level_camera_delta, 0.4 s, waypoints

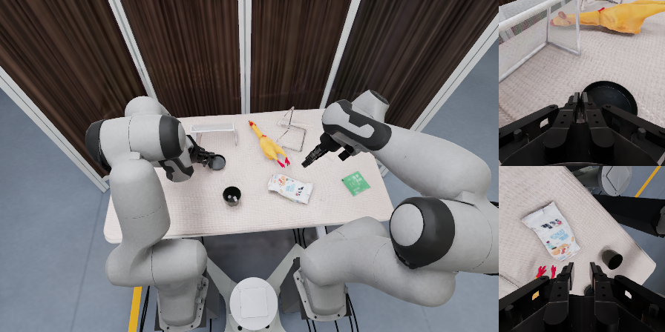R 216 871 557, -48 87 -11, -64 -43 -64, 22. L -175 1081 727, 65 62 44, 56 0 -83, 4. Camera 1113, 0 85 53, 100 0 0

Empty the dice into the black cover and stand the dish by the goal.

R500500500500500500499 L500500502501500500496
